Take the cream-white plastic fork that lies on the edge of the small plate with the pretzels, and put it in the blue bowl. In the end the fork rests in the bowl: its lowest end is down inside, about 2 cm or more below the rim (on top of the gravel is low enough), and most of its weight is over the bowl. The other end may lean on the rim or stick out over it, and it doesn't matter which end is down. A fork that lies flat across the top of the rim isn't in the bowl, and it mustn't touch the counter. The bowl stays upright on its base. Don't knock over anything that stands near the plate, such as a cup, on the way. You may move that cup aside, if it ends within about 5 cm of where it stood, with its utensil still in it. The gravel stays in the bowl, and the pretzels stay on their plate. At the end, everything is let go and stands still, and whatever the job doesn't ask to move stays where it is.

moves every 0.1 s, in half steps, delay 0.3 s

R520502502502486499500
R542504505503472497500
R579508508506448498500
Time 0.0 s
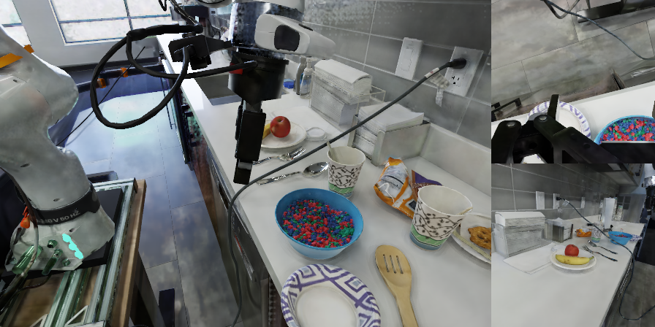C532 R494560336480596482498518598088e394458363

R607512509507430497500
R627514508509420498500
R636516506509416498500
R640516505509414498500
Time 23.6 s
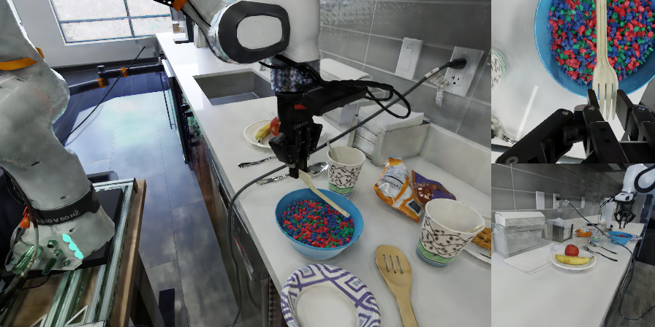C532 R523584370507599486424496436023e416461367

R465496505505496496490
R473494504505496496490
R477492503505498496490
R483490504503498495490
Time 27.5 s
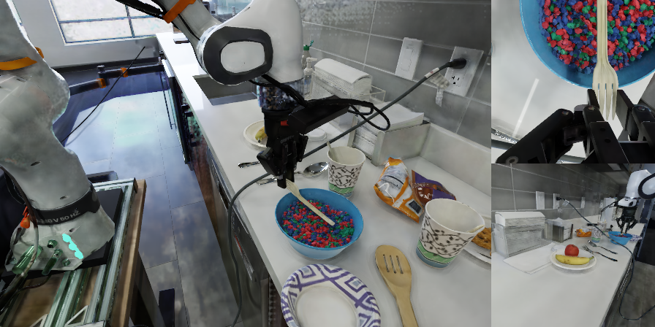C532 R518593372508599489426498432023e417461367

R491518502
R491518502
R491514502
R491510502
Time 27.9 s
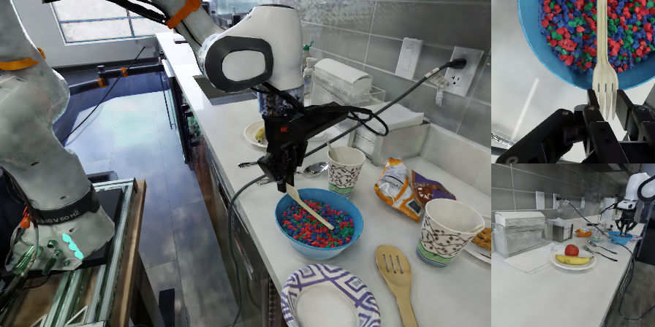C532 R518596372508599490426499433023e419461367

R491506502
R491504502
R491502502
R493500501
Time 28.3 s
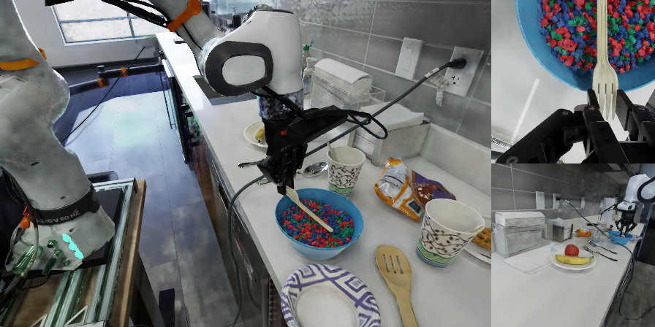C532 R518597372508599490426499433023e419461368

R494498499
R499496498
R499494498
R499494498
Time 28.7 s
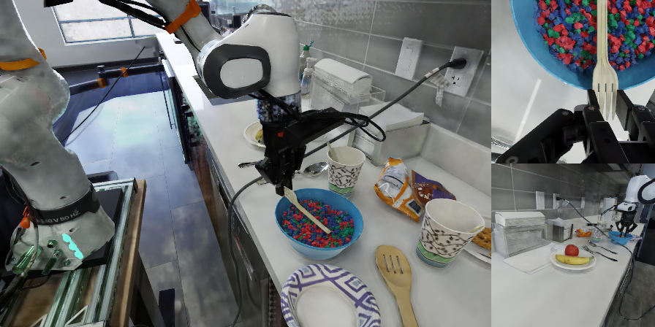C532 R517598372508599490424500435023e419461368

R499494498
R497496500
R497496500
hold
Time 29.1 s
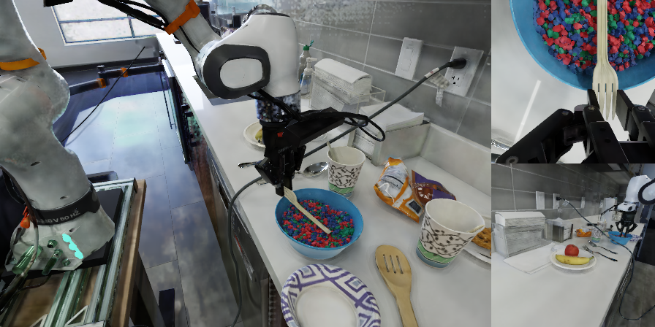C532 R517598372509599489424500434023e419461368

hold
hold
hold
hold
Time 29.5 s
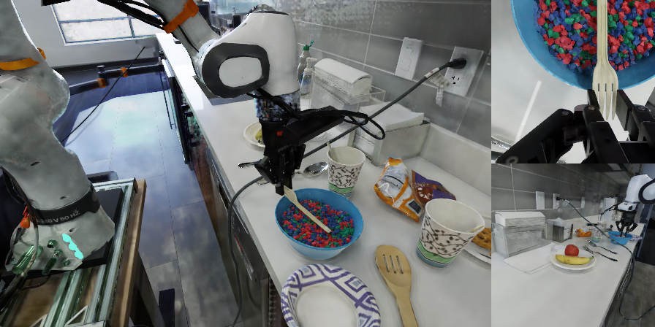C532 R517597372509599489425500434023e419461367

R500502500501500502526
R500502500501500502526
R500502500501500502526
R500502500501500502518
R500502500501500502508
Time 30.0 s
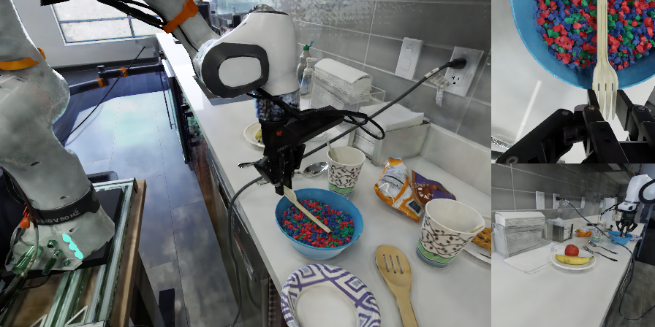C532 R517597372509599489425500434032e419461367

hold
hold
hold
hold
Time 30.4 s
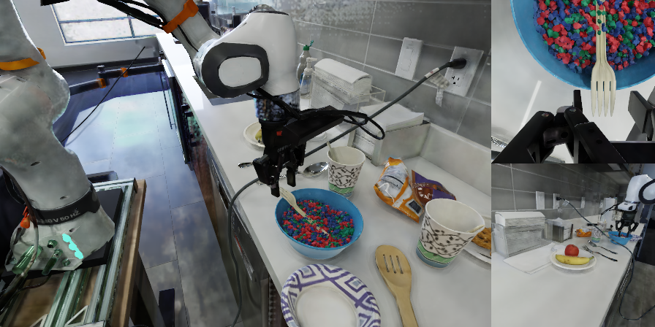C532 R517597372509599489424500435050e419461367

hold
hold
hold
R502458499
R503416500
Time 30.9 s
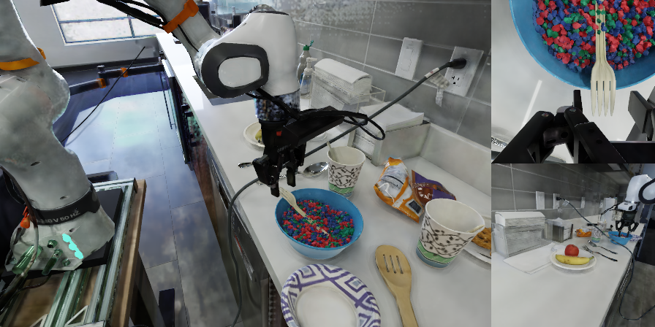C532 R517597372509599490424500435050e418461367

R503370500
R503338503
R499372506
R497418505
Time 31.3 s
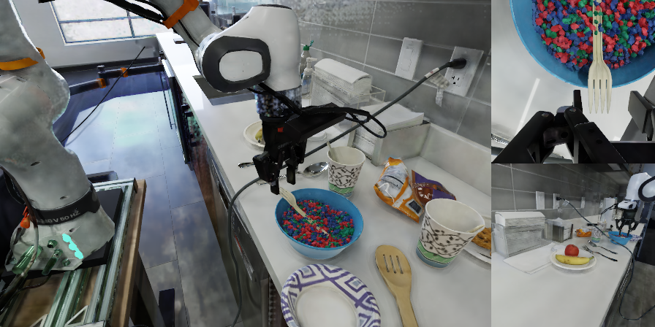C532 R517591372507599490424498435050e414460367

R494466505
R495494504
R498504504
R500504503
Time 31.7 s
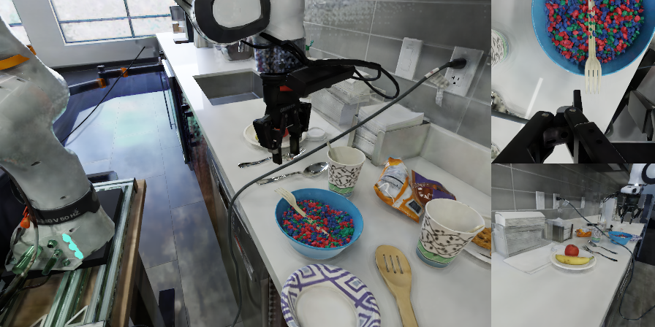C532 R517574372509599490424500434050e405459365

R501502504
hold
hold
hold
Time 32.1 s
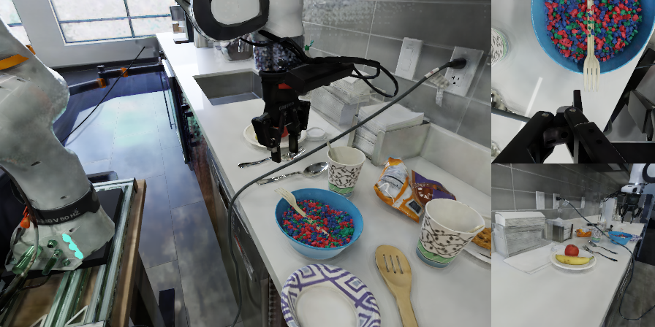C532 R517575372508599490425500434050e404459365

hold
hold
hold
hold
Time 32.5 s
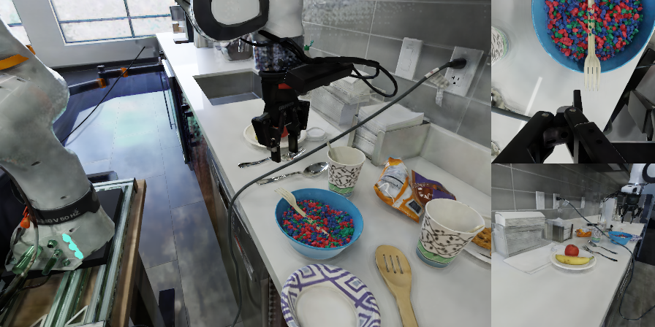C532 R517575372508599490425500434050e404459365

hold
hold
hold
hold
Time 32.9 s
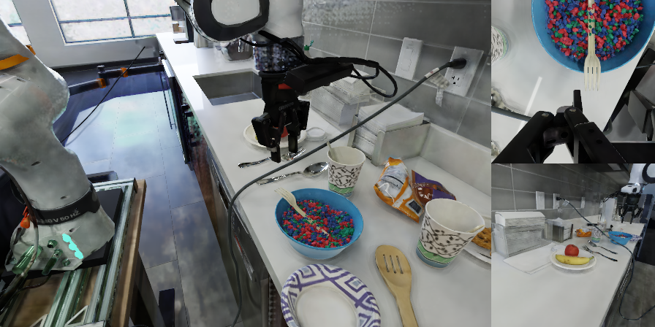C532 R517575372508599490425499434050e404459365

done
